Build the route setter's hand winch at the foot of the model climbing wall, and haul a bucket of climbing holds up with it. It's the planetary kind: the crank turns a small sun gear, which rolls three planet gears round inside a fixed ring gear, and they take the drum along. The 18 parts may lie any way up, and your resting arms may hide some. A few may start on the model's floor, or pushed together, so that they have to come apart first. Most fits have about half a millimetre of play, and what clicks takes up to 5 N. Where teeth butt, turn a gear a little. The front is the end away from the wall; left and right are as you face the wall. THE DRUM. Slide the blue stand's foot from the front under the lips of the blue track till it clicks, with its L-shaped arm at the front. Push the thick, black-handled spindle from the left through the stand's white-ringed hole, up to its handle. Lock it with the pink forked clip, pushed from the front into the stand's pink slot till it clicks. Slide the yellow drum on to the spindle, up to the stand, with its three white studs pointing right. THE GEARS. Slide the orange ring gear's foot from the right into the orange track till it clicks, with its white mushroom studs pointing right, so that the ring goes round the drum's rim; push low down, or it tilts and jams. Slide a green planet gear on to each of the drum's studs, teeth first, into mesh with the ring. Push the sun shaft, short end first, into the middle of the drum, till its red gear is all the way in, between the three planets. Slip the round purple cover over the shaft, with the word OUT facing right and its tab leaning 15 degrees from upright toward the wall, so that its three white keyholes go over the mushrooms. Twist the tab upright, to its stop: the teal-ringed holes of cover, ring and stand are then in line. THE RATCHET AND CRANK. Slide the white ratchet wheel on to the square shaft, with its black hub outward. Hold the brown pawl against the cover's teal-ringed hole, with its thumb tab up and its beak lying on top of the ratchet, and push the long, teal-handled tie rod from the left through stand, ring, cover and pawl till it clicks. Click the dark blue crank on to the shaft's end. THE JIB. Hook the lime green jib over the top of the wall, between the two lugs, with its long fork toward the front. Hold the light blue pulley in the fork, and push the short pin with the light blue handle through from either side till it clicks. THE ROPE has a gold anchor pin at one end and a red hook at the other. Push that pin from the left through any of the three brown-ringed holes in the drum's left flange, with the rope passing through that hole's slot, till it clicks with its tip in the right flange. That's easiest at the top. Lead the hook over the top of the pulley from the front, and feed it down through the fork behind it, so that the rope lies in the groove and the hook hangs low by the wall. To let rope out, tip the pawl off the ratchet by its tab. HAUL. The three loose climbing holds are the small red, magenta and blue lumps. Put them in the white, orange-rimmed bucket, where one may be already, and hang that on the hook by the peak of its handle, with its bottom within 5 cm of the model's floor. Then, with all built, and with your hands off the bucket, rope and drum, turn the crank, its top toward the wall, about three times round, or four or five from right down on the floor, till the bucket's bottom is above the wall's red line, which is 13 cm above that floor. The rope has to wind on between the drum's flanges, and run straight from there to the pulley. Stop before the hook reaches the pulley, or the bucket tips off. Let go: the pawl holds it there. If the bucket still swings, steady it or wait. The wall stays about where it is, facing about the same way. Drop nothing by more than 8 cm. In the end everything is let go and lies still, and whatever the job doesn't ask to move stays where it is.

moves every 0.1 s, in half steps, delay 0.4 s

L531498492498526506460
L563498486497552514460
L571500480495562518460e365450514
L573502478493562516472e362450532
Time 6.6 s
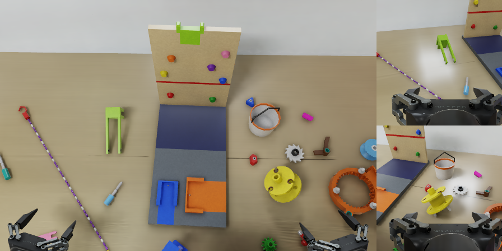C563 R584695290474558577595503530103e588648143 L425696290523558578596497473104e439661147

L573502478495564518485
L573502478495564518493
L573498480495564516500
L573496482497562516500
L571498482497562518500
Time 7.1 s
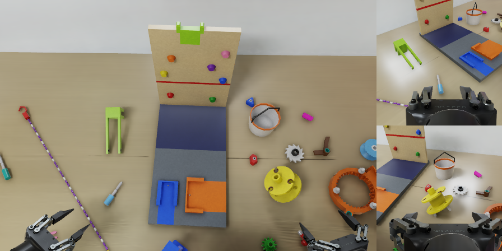C563 R584695290474558577595503530103e588648143 L442695286549564559573507432052e413653152

L573498482495564518500e388434658
L565496486495558514500e404418665
L553498487497550514500
L543500489499542512500
L537498492499538512500
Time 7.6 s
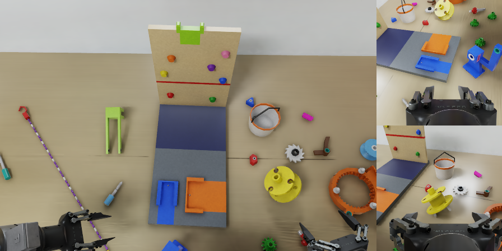C563 R584695290474558577595503530103e588648143 L462695280563575522521510403049e384644178

L553494493497548512500
L573490492497560512500
L572490494499558514500e551528677
L564490496499554514500e533446678
L530496502501530510500
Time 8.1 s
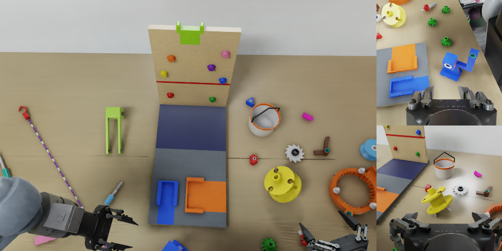C563 R584695290474558577595503530103e588648143 L476695275556582491476506403049e372634215

L506498508502508504500
L496502504
hold
hold
hold
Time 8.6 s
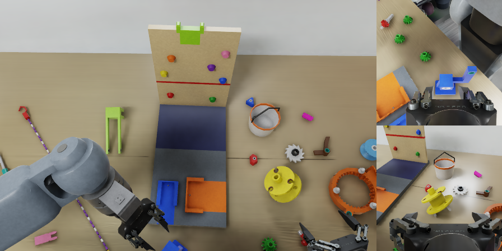C563 R584695290474558577595503530103e588648143 L490693272540587470439501421049e383641249

hold
L509522490
L519546481
L524550473
L521542477498498502500e501490512
L517536485e497478516
L509532489
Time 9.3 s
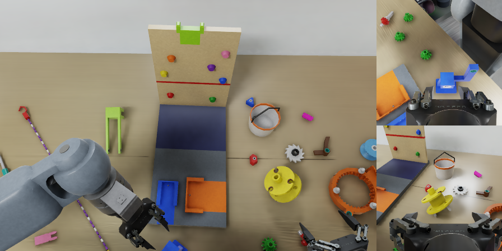C563 R584695290474558577595503530103e588648143 L491698272540587471439501420049e383641250

L504518494
L502506496
L500502500500500500460
L500502500500500500460
L500502500500500500463
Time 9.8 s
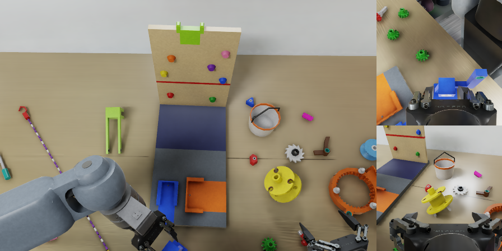C563 R584695290474558577595503530103e588648143 L495706268539587470440500420049e384641251

L500502500500500500469
L500502500500500500469
L500502500500500500469
hold
hold
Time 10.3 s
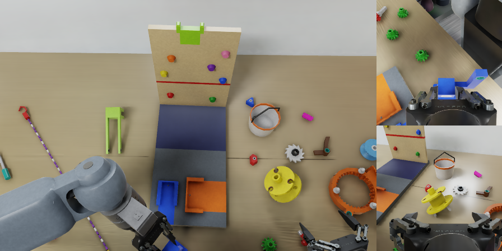C563 R584695290474558577595503530103e588648143 L495706268539587470440500420032e384641251

L500476500
L500452500
L502434502e491454519
L500436502e489446521
L498464504
L500488500
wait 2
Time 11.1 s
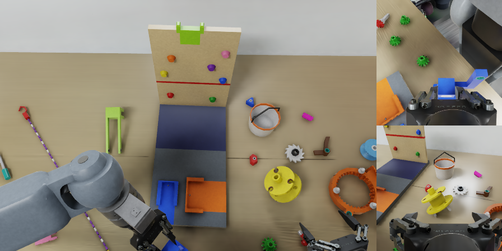C563 R584695290474558577595503530103e588648143 L496697268540587469440499420032e383637253

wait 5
R502498500500496500500 L491504521500478500490
R506496500500490500500 L483508543500458500490
R510498501500488498500 L479510545500456500490
R512498499500488498500e546474509 L484508537500462498490
R510498499500488500500e548470507 L486508531500468500490e480482469
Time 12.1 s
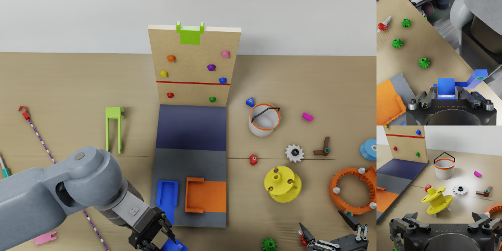C563 R584695290474558577595503531103e589647143 L496694269540587471442500418032e382634254

R512500497500488500500 L486508529500470500490e485482475
R510500497500488500500 L488506527500472500490
R510498499500488498500 L488508525500474500490
R510498499500488498500e537480514 L493506522500478500490
R510498499500488500500e539478514 L489506521500482502490
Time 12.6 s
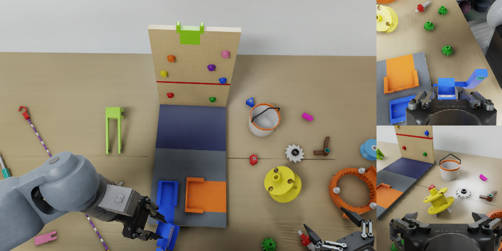C563 R586694290466558574591502540103e598643145 L491696279548587487475500403032e376630244

R510500497498486500500 L490516527502490502490
R512498499498486500500 L496526534
R508498498500494500500 L501518524
R506500500 L499506510
hold
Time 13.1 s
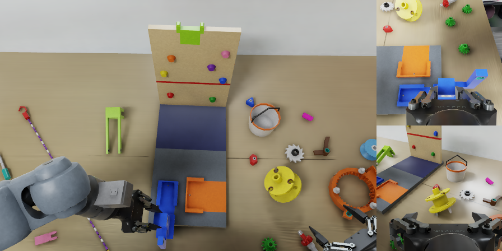C563 R587693290458558570586501550103e605640148 L489698285550587497495499400032e373621242

hold
hold
L502506502
L502510504500498500490
L502510504
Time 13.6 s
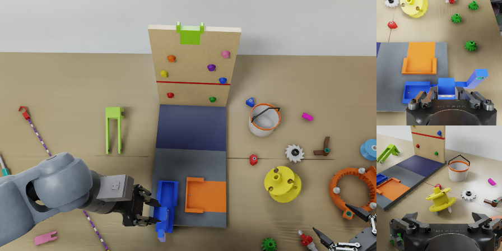C563 R589693290456558568584501554103e608639149 L489701289550587498496500400032e374621244

L500506506
L502502508
L501502510e501484512
L499502512e501480512
L497502514
L497502518
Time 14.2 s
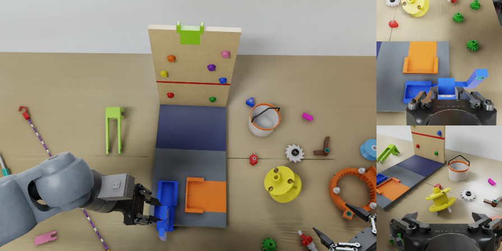C563 R589693290456558568584501554103e609639149 L489702290550587498496500400032e374622245

L499502514
L499502514
L499502514e503484510
L499502518e503482512
L497502518
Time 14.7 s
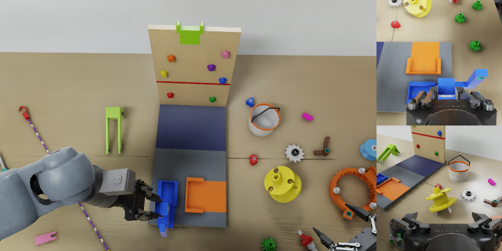C563 R589693290456558568584501554103e609639149 L489702292550587498496500400032e375620247

L500500500500500500490
hold
hold
hold
hold
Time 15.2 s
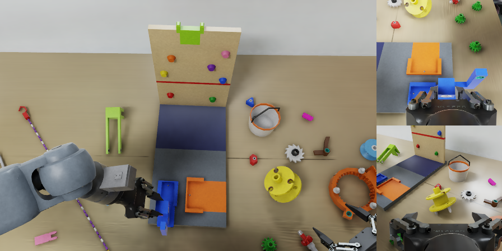C563 R589693290455558568584501554103e609639149 L489702293550587496496498400032e376618249

L498500500502500498490
L494502496504500496490
L496502500
L500500506
L501500516
L501500520e505484516
L499500522e505482516
L499500524
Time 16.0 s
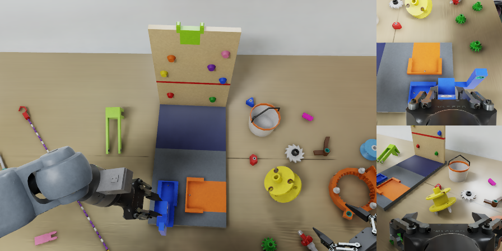C563 R589693290455558568584501554103e609639149 L489702293551586498496500400032e375617247

L501500522
L501500522
L501500522
L499500524
L499500524e507484516
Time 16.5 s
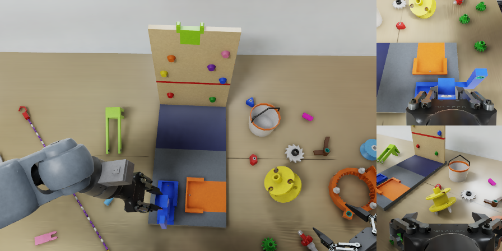C563 R589693290455558568584501554103e609639149 L489702298551586498496500400032e376615251

L499500524e507480516
L499500522
L501500522
L501500520
L499500518
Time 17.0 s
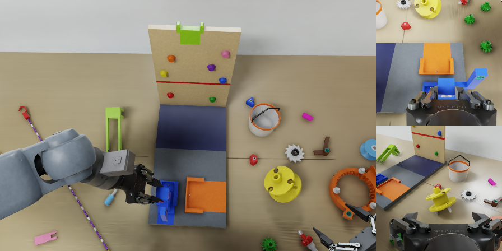C563 R589693290455558568584501554103e609639149 L489702302551586498496500400032e378614254

L499500514
L499500518e505484512
L499500522e507480512
L498500526
L500500500500500500490
